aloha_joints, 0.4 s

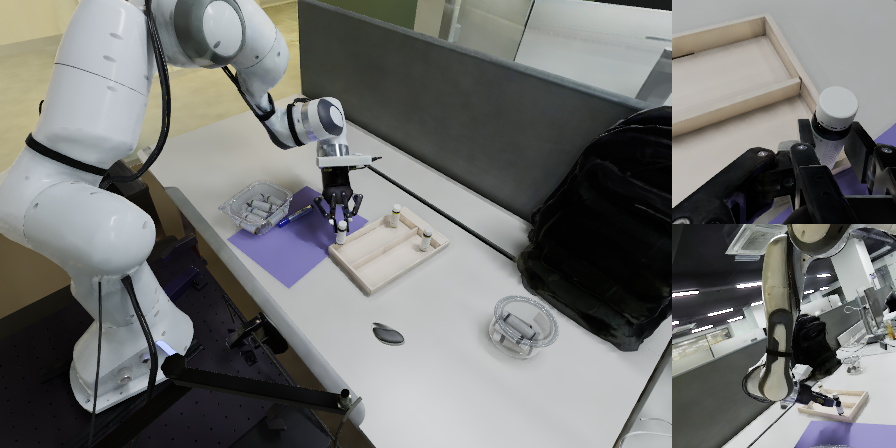R joints 24 44 -12 -103 -24 106 -35, 493 -18 80, -42 -65 -64, -86 50 6, 23. Camera 43 -510 753, 47 54 -70, 75 -66 0
[0.423, 0.770, -0.202, -1.789, -0.421, 1.845, -0.607, 0.28]

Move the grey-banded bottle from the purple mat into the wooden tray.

[0.439, 0.863, -0.229, -1.720, -0.450, 1.818, -0.538, 0.00]
